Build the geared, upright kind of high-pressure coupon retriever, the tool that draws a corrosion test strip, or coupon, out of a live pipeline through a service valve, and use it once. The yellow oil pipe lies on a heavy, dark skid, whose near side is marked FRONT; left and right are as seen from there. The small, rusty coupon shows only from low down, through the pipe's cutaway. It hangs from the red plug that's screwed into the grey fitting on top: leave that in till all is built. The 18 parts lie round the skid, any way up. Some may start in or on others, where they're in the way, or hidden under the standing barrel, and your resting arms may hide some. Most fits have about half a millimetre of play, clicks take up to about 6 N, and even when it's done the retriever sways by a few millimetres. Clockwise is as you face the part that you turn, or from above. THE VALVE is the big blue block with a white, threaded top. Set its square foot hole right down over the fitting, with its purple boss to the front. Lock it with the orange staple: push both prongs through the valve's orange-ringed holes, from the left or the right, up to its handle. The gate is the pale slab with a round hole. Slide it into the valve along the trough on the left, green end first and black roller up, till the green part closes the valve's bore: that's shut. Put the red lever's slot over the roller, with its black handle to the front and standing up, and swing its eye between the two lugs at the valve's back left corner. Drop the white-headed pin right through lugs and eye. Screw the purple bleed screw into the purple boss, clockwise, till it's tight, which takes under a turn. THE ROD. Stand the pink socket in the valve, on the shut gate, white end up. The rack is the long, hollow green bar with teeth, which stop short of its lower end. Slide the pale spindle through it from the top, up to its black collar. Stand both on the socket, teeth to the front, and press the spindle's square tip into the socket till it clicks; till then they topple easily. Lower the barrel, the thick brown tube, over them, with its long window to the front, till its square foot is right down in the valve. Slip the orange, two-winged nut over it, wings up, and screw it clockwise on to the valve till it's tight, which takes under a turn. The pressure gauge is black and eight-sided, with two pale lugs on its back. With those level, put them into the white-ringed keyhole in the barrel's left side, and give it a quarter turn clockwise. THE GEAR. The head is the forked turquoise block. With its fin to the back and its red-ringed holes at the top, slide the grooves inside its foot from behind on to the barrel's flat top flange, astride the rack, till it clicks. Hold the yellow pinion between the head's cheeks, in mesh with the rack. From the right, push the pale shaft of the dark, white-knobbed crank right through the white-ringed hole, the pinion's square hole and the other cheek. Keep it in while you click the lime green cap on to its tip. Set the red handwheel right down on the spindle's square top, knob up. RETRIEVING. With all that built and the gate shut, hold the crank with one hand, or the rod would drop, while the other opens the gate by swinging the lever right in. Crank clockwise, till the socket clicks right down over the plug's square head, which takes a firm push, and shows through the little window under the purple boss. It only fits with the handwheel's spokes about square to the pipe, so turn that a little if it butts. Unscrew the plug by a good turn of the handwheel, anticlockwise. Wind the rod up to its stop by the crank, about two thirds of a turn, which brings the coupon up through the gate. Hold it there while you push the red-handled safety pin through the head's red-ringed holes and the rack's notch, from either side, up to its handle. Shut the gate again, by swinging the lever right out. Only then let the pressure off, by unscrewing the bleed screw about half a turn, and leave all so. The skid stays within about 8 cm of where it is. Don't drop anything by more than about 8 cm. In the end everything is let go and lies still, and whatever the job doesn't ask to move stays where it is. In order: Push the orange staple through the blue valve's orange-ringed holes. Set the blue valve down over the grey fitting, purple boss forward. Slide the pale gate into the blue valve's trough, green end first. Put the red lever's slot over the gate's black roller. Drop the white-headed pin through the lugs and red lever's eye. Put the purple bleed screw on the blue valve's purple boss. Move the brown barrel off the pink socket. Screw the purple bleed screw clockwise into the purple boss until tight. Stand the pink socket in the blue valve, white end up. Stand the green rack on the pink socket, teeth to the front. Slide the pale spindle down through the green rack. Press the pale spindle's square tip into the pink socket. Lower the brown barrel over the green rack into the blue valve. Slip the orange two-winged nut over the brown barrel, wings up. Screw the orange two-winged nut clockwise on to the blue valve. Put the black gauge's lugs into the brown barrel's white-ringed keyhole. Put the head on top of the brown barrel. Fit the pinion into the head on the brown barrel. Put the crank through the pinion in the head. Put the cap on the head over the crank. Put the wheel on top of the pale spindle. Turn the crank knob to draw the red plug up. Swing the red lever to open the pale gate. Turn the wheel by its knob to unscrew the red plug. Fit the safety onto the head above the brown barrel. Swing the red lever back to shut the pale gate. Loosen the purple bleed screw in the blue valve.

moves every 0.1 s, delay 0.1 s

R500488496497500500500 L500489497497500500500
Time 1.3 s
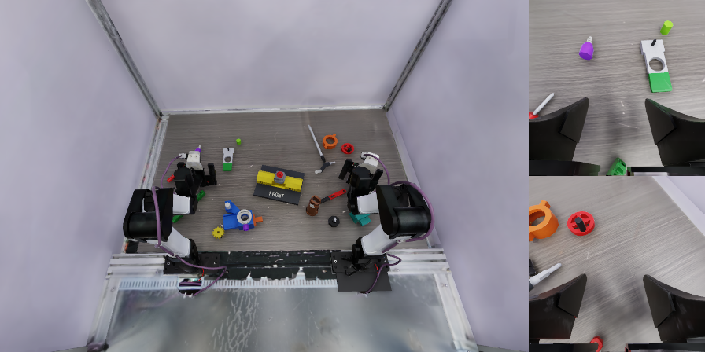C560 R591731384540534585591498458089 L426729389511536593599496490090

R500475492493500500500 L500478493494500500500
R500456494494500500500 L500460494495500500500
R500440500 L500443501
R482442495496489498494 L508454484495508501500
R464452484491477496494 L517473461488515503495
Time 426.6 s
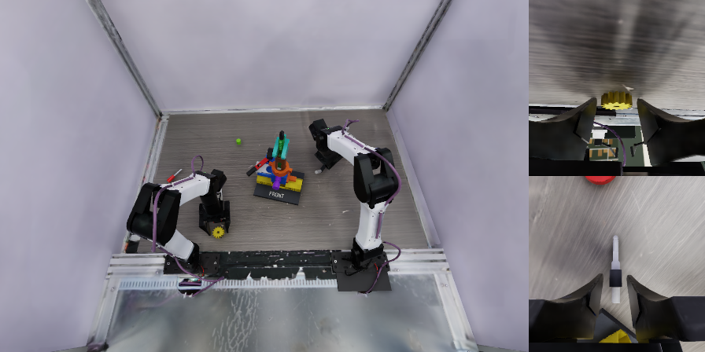C560 R558732393541587528558499418038 L445740322505596474599499516065

hold
hold
L501499500500500500460
L501499500500500500460
L501499500500500500460
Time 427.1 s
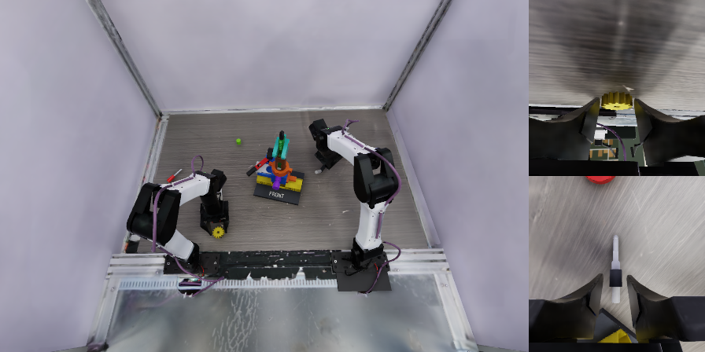C560 R558732393541587528558499418038 L445740322505597474599499516051

L500499500500500500460
L500499500500500500460
L500499500500500500460
R500500500500501500461 L500481499
R500500499500501500461 L500464498
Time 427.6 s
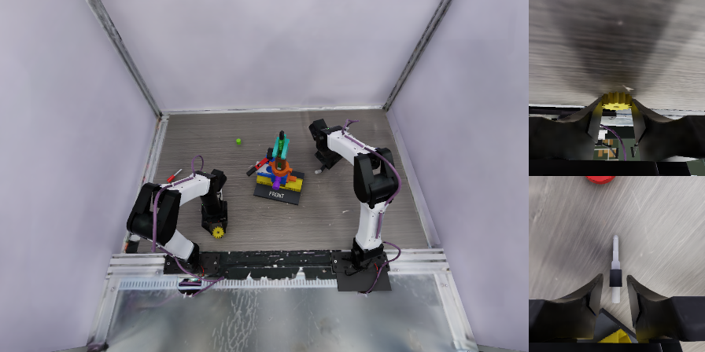C560 R558732393541587528558499418032 L445740322505597474599499516045

R500483499500501500474 L508452507506510491490
R500466499500501500483 L516447516513520482490
R494455496505486499483 L519457519517528478490
R487447497511471499483 L522468519519531476490
R482445490515460500490 L524477520521532476490
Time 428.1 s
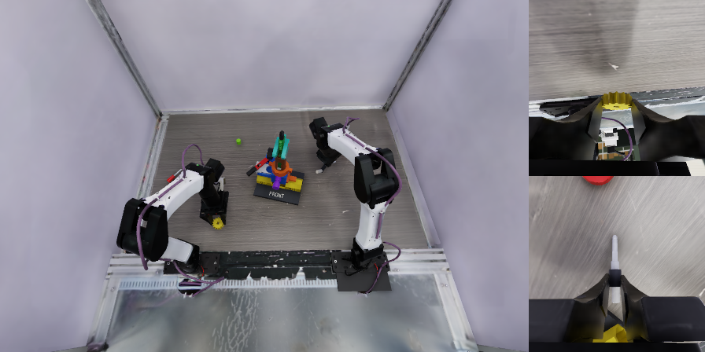C560 R559730392542587526558497419017 L447726327512598486599488503045

R478443487518454500490 L526481523523533475490
R473446490519452501490 L529482528527533475490
R471451491519451500490 L531482531529534475490
R471454491518451500490 L532482532531534476490
R470454489519450500490 L532482530532534477490
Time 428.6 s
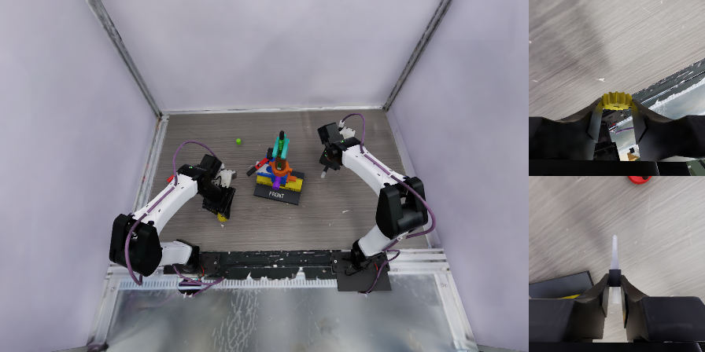C560 R555715384522582553588506454017 L453720333532595500588471463045

R469452488519450501490 L532482528533534478490
R469451487520450501490 L533482525533534479490
R468450486521449501490 L534479524534534480490
R468451485521449501490 L534477524535533480490
R470452483521450501490 L535474523537533481490
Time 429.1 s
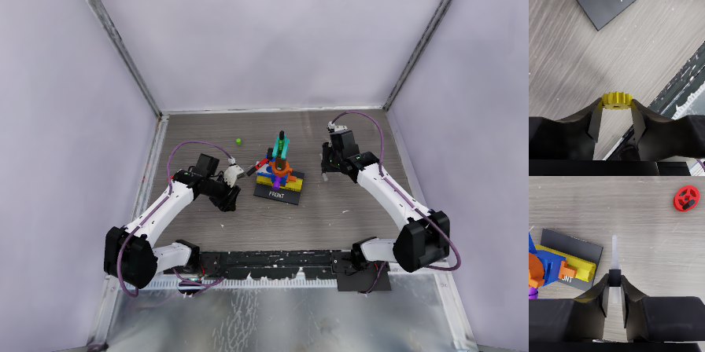C560 R547702375484572568599510513017 L462715343555582516558477422045

R471452481521450502490 L535471522538532481490
R473454479520450502490 L535468520540532482490
R473454475520450502490 L536465519540531482490
R473453473519450501490 L535463517541531483490
R473447473520450502490 L536460515542530483490
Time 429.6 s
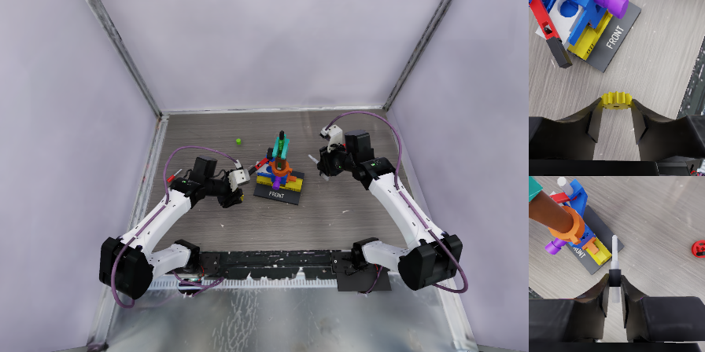C560 R540692368448562559578506562017 L471708349573565523526505404045

R475443475521452503490 L535458512543529484490
R476447475520455504490 L534455509544529484490
R478455478517460504490 L533452506545528484490
R480460481515465504490 L533451504546527484490
R485468486512475504490 L532450501547526484490
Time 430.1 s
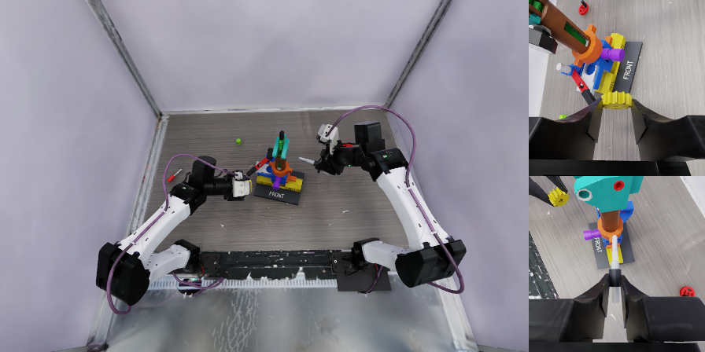C560 R535679361426554540544494590017 L480699353585547523503540409045

R489474490509483504490 L532448499547525484490
R492480491507490504490 L531446498548524484490
R493481495506493504490 L530445496549523484490
R493480497506494505490 L531447495547521485490
R493480498506495505490 L531452495545520486490
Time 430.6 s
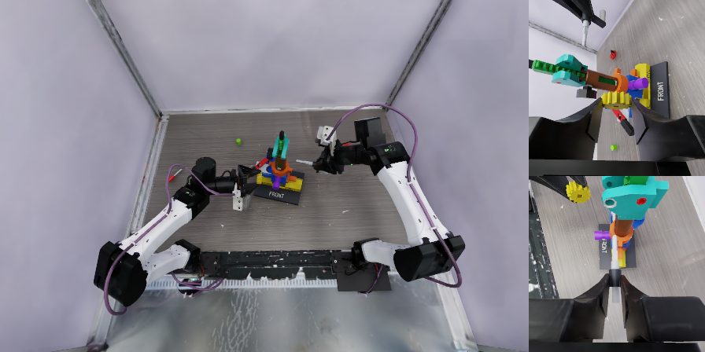C560 R533676359420552529527490596017 L491683353596523515490582443045

R494482498505496505490 L529458497539517487490
R496488499504497503490 L526462499535514488490
R498493499502499502490 L522466500528511490490
R500495500 L519467501523509491490
R500497500 L513469500518507492490
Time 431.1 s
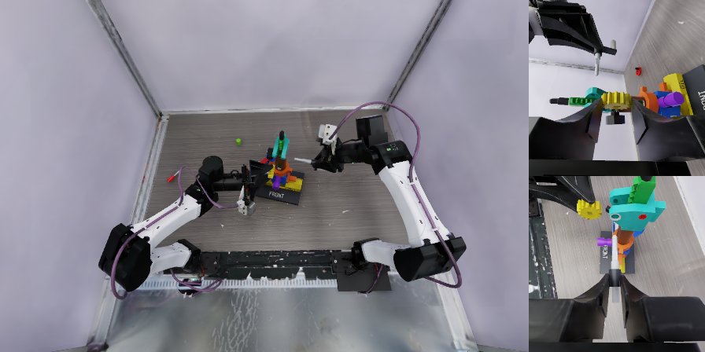C560 R531672358416548527524487596017 L500677353599512506490596473045

R501498501 L508469500514505493490
R501498501 L504473498511504493490
L503476497509504494490
L503478497508504494490
L503479497507504495490
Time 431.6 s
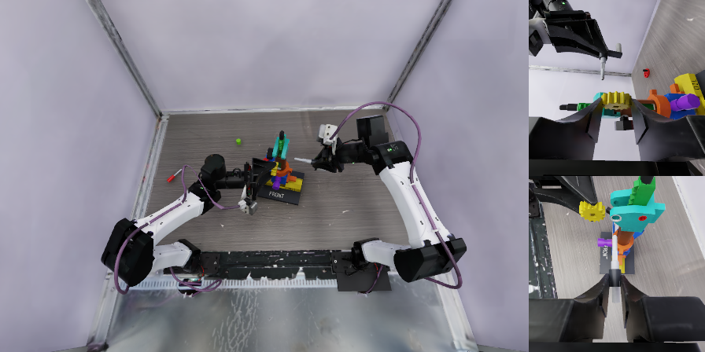C560 R531671358416547527523487596017 L503674354600509503492598483045

L502481498507503496490
L501487499505502497490
L500494500
hold
L500503501
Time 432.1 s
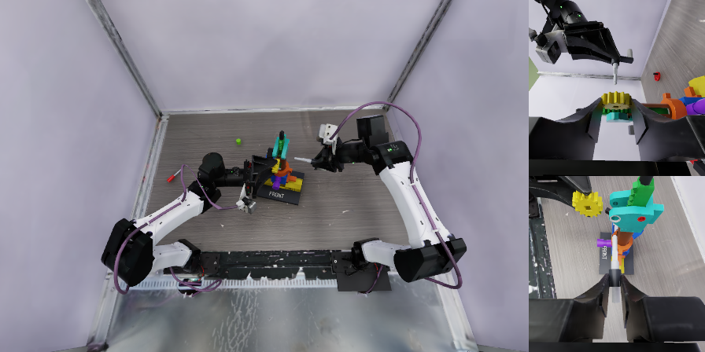C560 R531671358416547527524486596018 L504668353600504500496599490045

L500504501
L500504501
L499503501
L499503501
L499503501
L499503501
L499503501
L500503501
R498501501 L500503503
R495500503 L501503505
R495500503 L501503505
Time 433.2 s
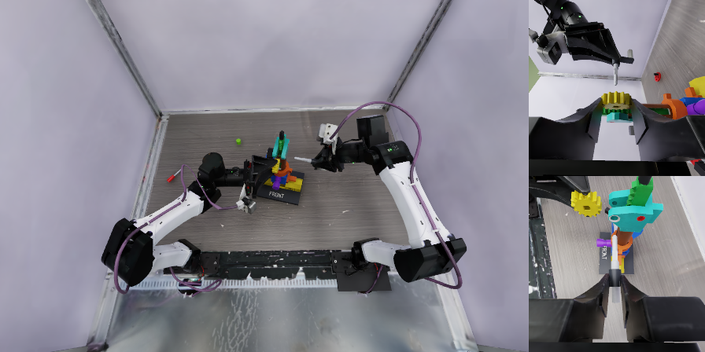C560 R531671358416547528524487596018 L504668353600504500496599490045

R493500503 L502502506
R490502503 L502500506
R490503501 L502498506
R489504501 L501495505
R489505502 L500492503
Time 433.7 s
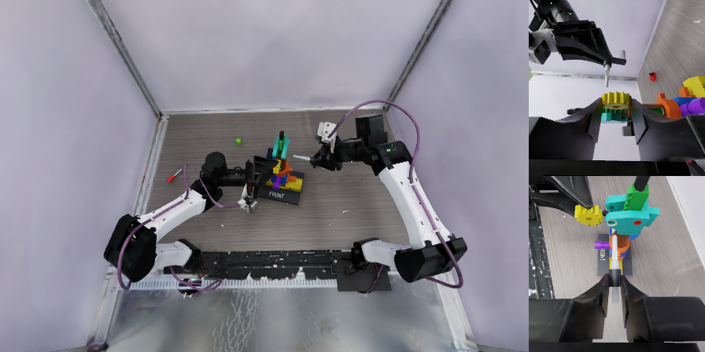C560 R530670359417547530526485596018 L505671354600506500494599487045

R490505501 L500490503503500498490
R493506501 L500490503503500498490
R495507501 L500490503503500498490
R496507501 L500491502
R496507500 L500494502
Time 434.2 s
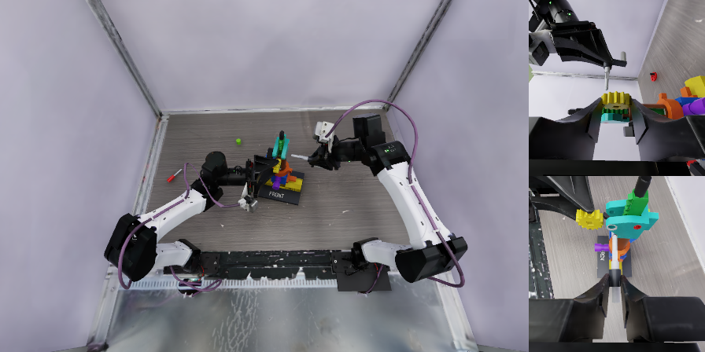C560 R528669360417546530526485595018 L505670354600505500495599488045

R496507500 L499497501
R496507500
R497507500
R499505500
R500504499
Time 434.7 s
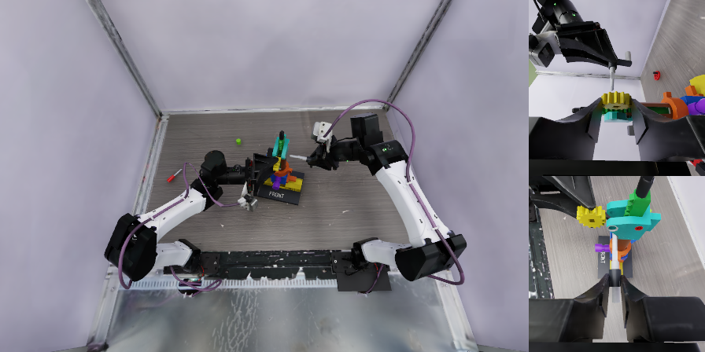C560 R527670360416547529525486596018 L505669355600504500496599489045

R500503499
R500503499
R500503499
R500503499
R500503499
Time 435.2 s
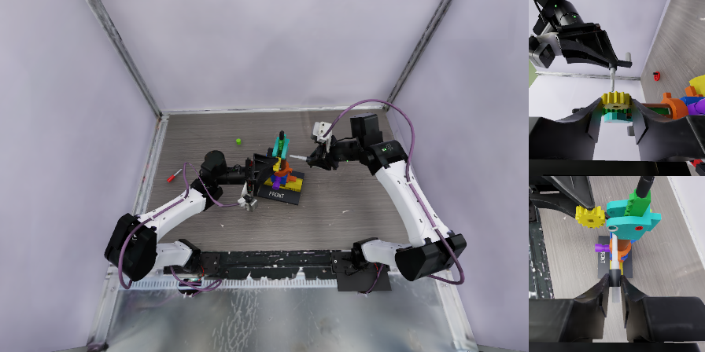C560 R527670360416547529525486596018 L505669355600504500496599489045

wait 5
L499500501
L500500503
L500500505
L501500507
L502500508
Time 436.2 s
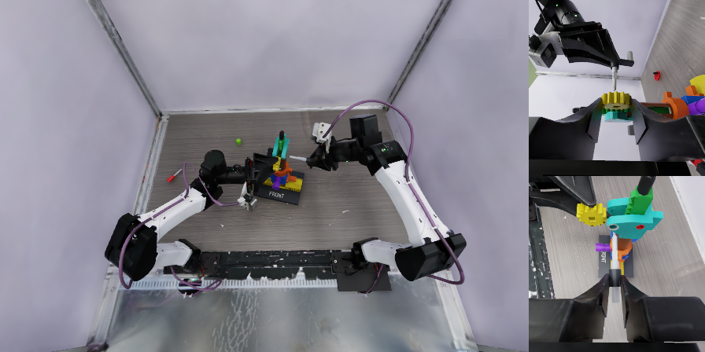C560 R527671360417547528525487596018 L505669356600504500496599489045

L502500506
L501500503
hold
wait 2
R498500500 L502499504
R497499501 L502499507
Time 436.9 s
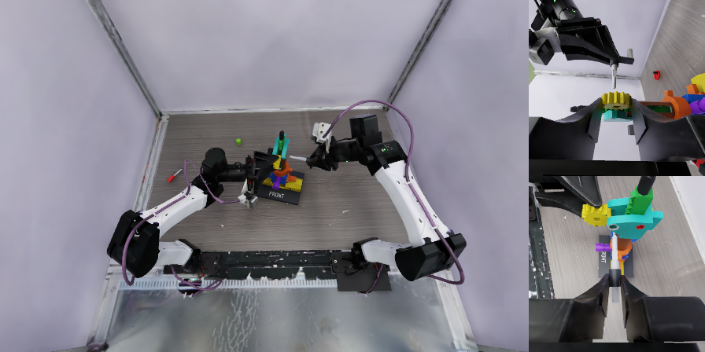C560 R527671360417547528525487596018 L505669357600504500496599489045

R496499501 L503499508
R496500501 L502499509
R496500501 L502499508
R495500501 L503498509
R497500501 L502499507
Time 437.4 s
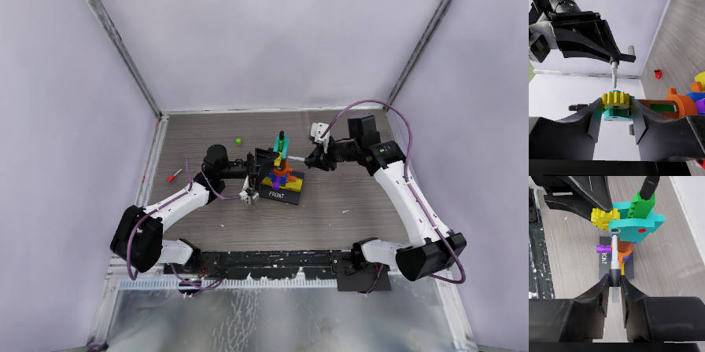C560 R526671360416547528524486596018 L506669360600504500496599489045

R498501501 L501499503
R500501502
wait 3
R497501503 L501499502
R495500504 L501499503
R494500504 L501499504
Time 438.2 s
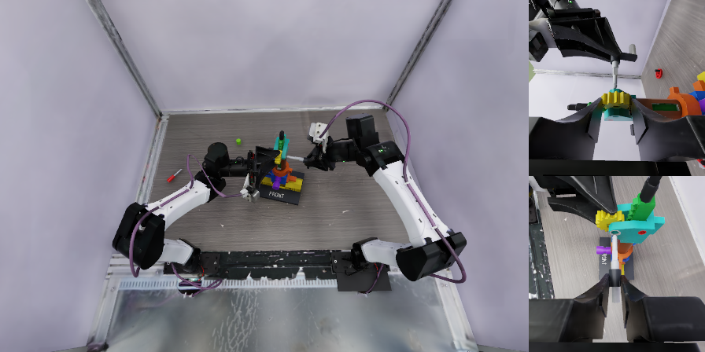C560 R524671360416547528525486596018 L506669362600504500496599489045

R493500503 L501500505
R492499503 L501501505
R493497502 L501501504
R495498502 L501501503
R498498502
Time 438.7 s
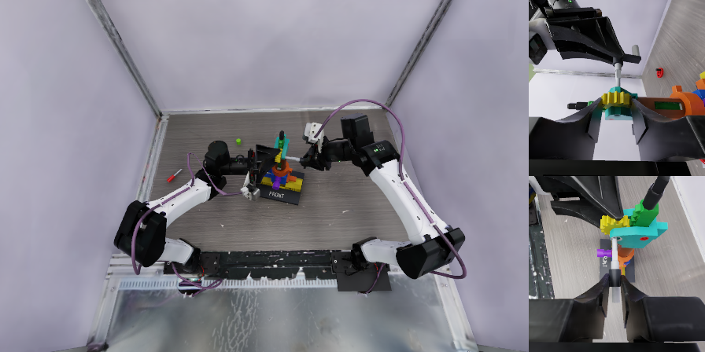C560 R522671360416548528524487596018 L507668363600504500496599489045

R499499502
R499499502
hold
hold
hold
